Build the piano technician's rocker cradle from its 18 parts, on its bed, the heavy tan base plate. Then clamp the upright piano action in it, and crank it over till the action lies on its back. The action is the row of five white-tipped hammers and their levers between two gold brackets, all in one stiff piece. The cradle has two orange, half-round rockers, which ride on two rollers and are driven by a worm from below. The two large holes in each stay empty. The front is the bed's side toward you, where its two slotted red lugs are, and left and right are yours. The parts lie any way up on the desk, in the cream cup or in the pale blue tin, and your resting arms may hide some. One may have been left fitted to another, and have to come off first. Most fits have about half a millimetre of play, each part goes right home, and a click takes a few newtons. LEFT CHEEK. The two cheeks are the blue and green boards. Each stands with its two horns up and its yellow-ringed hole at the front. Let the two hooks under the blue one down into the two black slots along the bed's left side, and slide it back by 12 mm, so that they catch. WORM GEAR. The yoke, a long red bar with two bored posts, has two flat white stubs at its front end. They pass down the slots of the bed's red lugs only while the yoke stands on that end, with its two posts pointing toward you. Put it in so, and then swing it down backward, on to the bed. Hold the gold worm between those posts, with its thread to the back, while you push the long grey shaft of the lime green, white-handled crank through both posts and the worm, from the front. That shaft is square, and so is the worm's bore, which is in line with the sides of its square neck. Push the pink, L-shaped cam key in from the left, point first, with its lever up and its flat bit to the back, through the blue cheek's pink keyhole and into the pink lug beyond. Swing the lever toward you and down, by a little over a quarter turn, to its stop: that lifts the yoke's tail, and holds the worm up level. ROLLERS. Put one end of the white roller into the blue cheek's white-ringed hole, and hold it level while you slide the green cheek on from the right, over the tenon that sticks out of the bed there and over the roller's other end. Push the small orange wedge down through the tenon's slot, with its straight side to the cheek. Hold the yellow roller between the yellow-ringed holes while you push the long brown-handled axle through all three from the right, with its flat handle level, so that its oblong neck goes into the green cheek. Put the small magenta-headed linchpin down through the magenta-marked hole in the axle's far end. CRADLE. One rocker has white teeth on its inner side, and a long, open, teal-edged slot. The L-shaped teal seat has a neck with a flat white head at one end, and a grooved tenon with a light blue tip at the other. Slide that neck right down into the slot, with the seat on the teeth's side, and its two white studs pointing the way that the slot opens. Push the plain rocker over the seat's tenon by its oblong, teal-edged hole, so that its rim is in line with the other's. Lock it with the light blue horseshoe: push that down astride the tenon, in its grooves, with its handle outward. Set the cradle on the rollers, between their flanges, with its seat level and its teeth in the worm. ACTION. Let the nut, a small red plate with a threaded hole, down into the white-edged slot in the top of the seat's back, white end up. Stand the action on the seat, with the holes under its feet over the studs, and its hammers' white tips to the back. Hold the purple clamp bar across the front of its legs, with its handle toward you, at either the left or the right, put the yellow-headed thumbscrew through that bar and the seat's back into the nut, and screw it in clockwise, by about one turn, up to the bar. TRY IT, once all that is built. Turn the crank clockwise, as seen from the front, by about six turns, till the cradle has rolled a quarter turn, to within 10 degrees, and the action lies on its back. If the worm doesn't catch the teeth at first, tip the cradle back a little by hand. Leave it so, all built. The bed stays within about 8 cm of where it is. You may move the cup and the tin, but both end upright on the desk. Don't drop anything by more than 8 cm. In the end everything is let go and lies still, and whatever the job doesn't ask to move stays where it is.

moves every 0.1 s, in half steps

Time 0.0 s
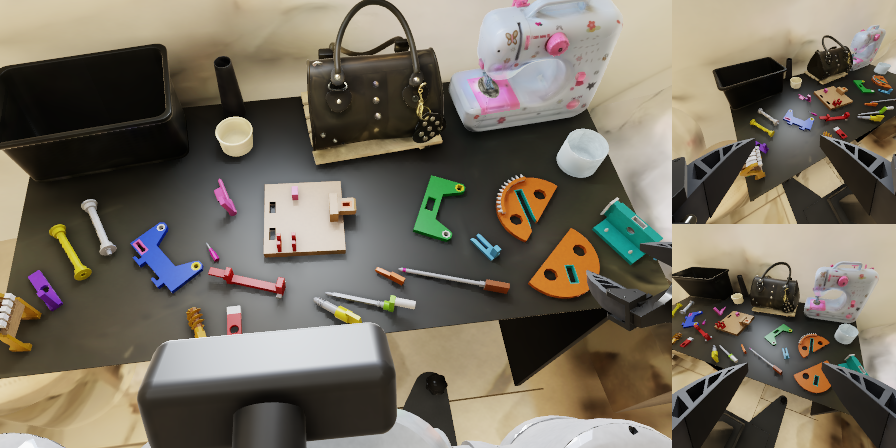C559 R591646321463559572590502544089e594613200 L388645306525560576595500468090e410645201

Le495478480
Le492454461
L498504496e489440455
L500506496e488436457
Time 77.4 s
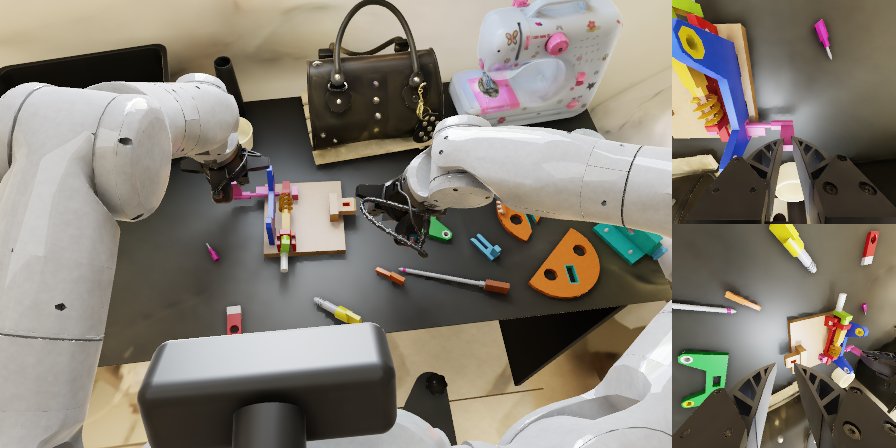C559 R520685365466591526407465503022e597590303 L454698389499597525400501495018e452580313

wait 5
L502500500
L504500500
L510500501
L516500501
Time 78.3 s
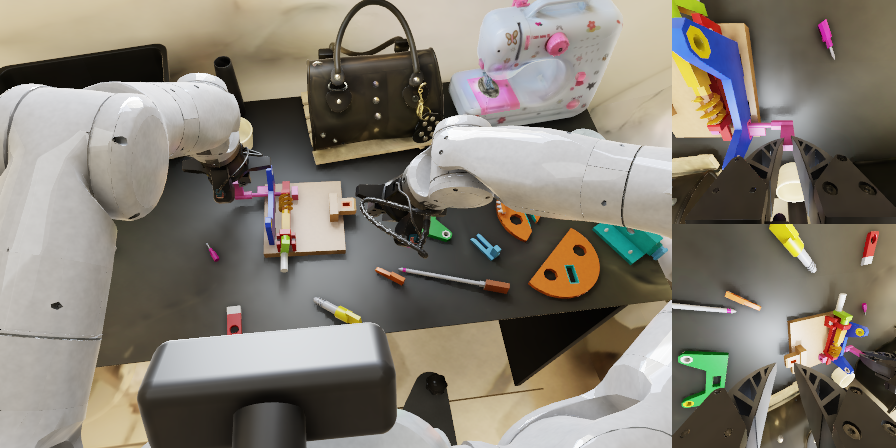C559 R520685365466591526407465503022e597590303 L455698389500597525400501494018e452580313

L518500501
L518500501
L512500501e490502501
L510500501e486500501
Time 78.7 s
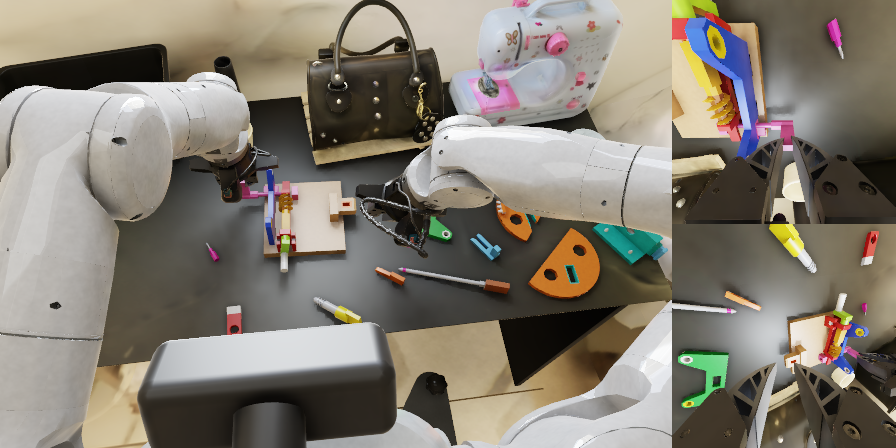C559 R520685365466591526407465503022e597590303 L458698389499597525400501495018e452581313

L504500500
hold
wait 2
L502500500
L504500500500502498490
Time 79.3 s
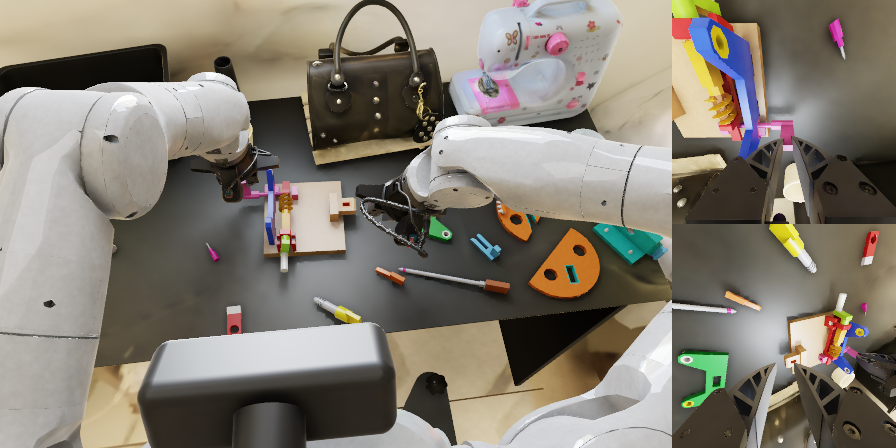C559 R520685365466591526407465503022e597590303 L458698389500597525400501495018e451581313

L506498500
L508498498498500496490
L512498499
L514498501
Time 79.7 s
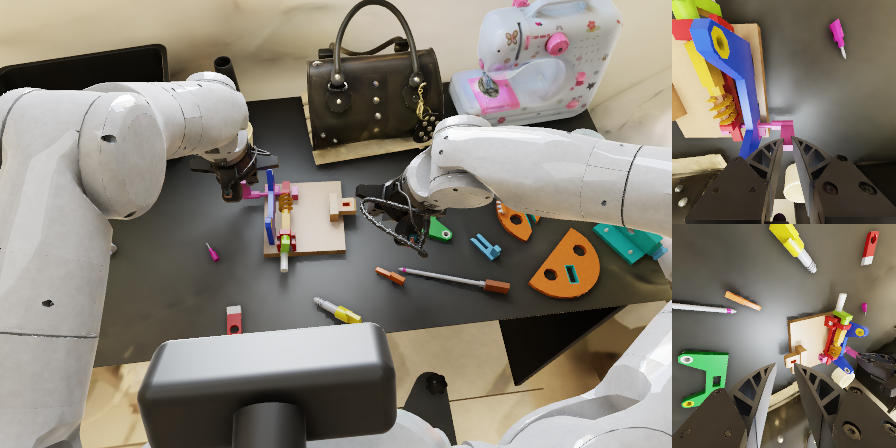C559 R520685365466591526407465503022e597590303 L459698389501597524400502495018e451581313

L518498501
L520498501
L518498501
L516498501e494502502
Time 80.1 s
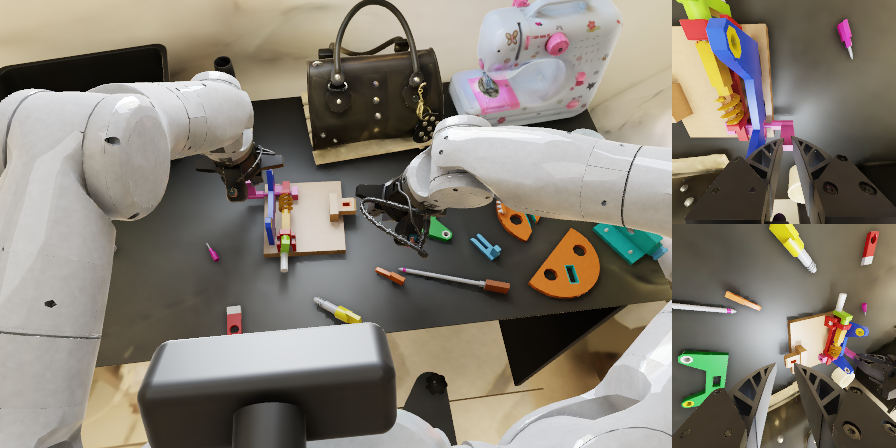C559 R520685365466591526407465503022e597590303 L461698389501597524400502495018e451581314

L516498501e492502502
L518498501
L518498501
L516498501
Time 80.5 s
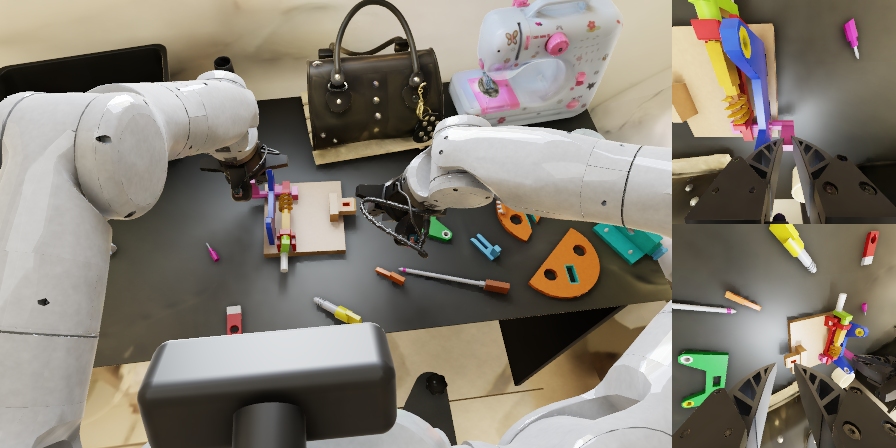C559 R520685365466591526407465503022e597590303 L463698389501597524400503495018e450582314

L508498500
L506498500
L504498500
L504498500
L504498500
L504498500
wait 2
L502500498506500500490
L502500496510500501490
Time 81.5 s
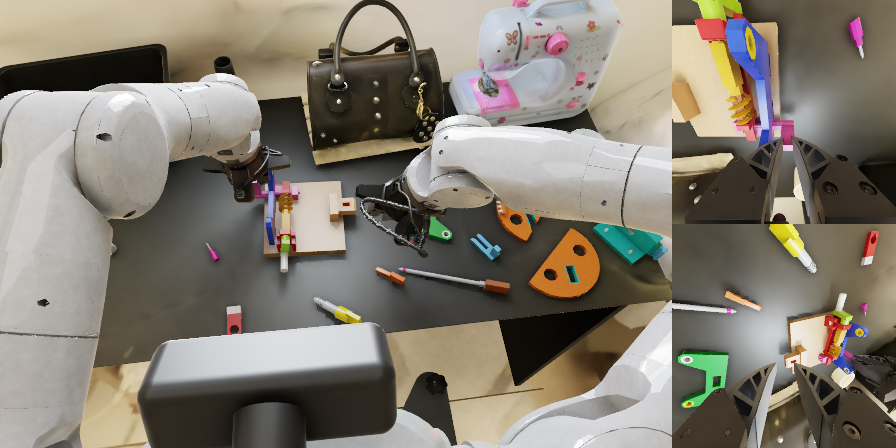C559 R520685365466591526407465503022e597590303 L464698389502596526400503495018e451580313

L498498492518502501490
L499500490524502499490
L499498490518502499490
L500498492512502501490
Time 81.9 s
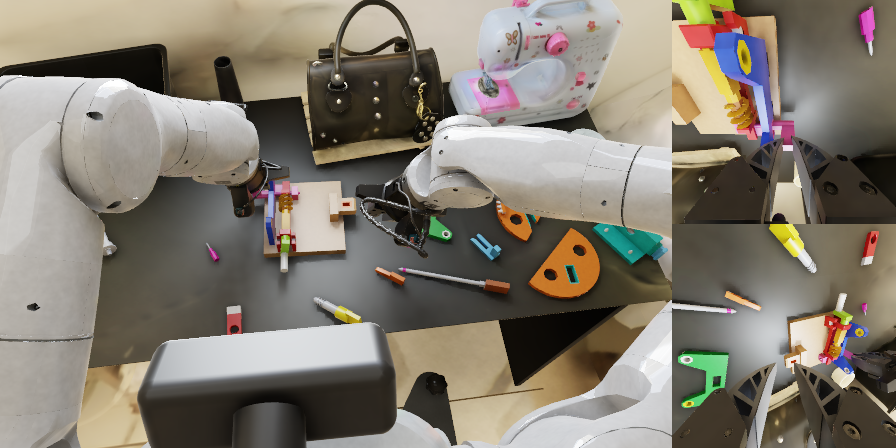C559 R520685365466591526407465503022e597590303 L464698388502592539400504496018e451576312

L500498496506500500514
L498500498502500500508e490498499
L498500500500500500505e488500501
L492504498
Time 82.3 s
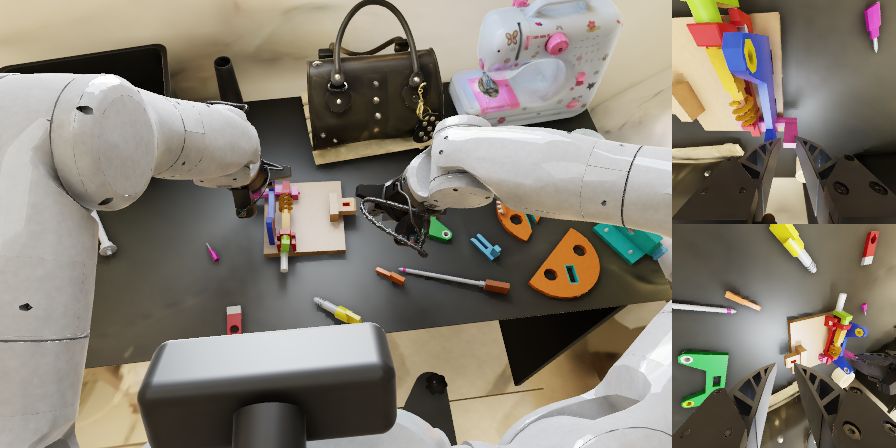C559 R520685365466591526407465503022e597590303 L465697388503591542400505496026e450575312

L492506496
L492506496
L492506496
L494498494
L496488494
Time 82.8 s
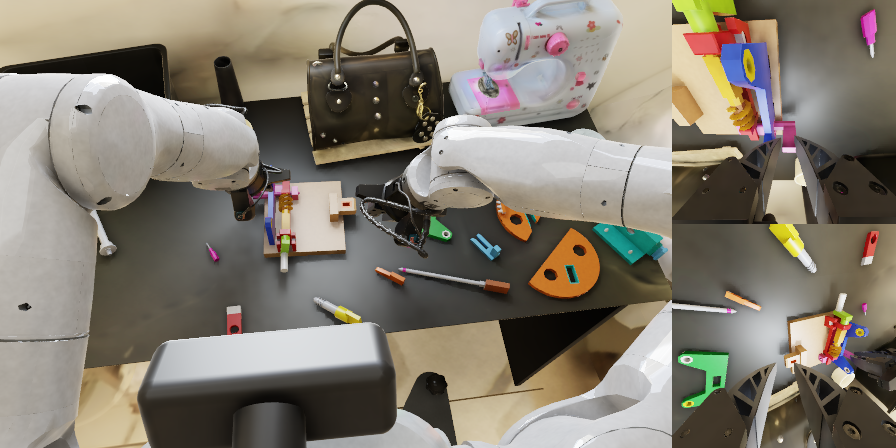C559 R520685365466591526407465503022e597590303 L464698387503591541400504496026e450574311

L496464492502500500491
L499448488502500498491
L500446504499498484483
L501450522498498472487
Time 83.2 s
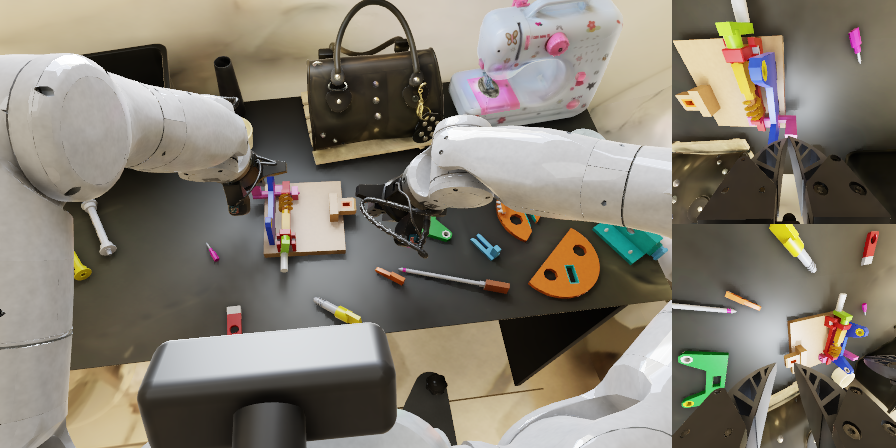C559 R520685365466591526407465503022e597590303 L465690385509591539401512496006e446569309

L492486538496496464490
L492522544494494460500
L487552523495494474500
L490562503497496488500
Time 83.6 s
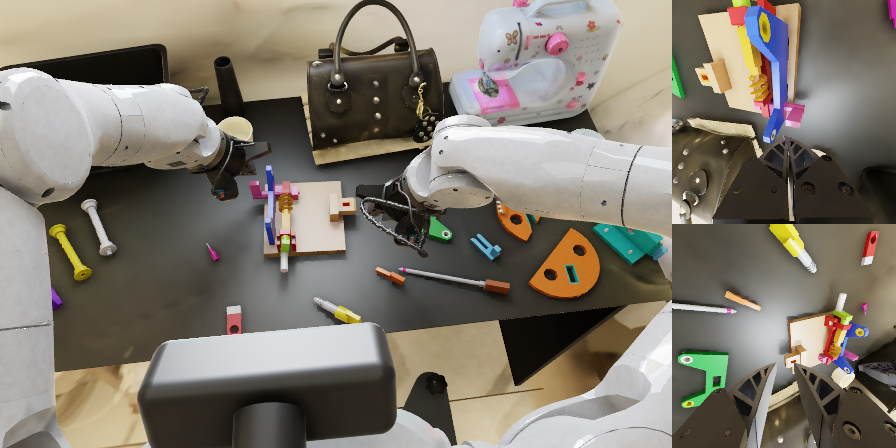C559 R520685365466591526407465503022e597590303 L464693392529588538406533493000e436576312

L499548484
L499530474
L500522464
L500518460
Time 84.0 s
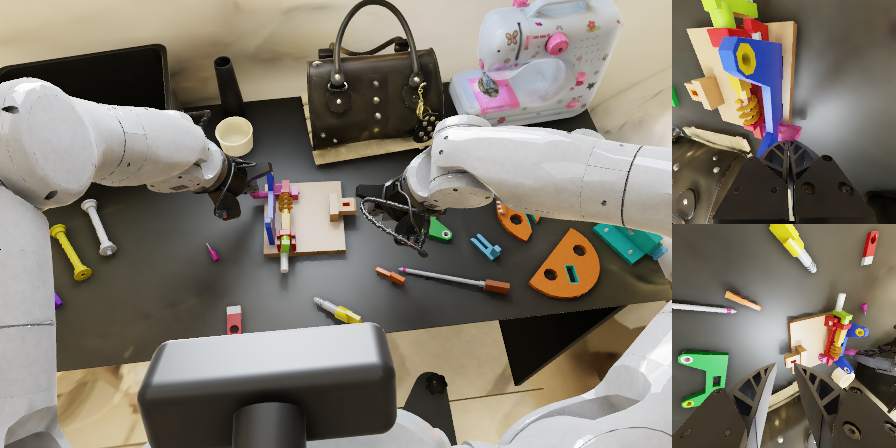C559 R520685365466591526407465503022e597590303 L464700386530588537406535493000e435579313

L500522466
L500528472
L499530480
L499530486
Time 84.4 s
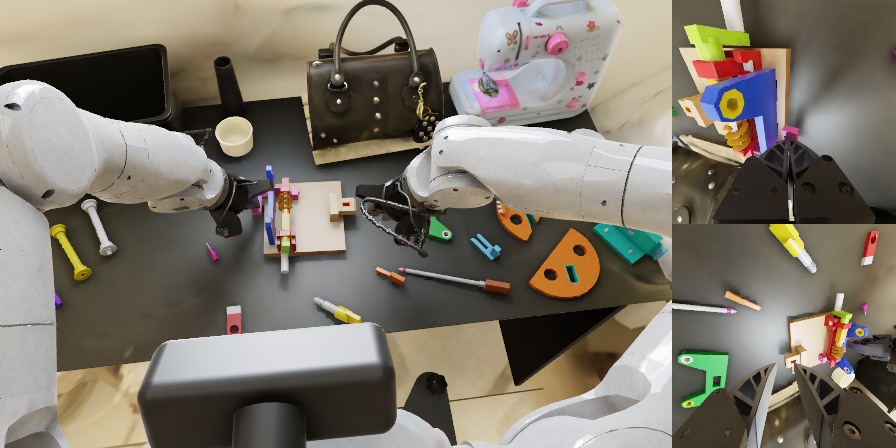C559 R520685365466591526407465503022e597590303 L464704382530588537406535493000e435580313

L498520494
L498510498
hold
hold
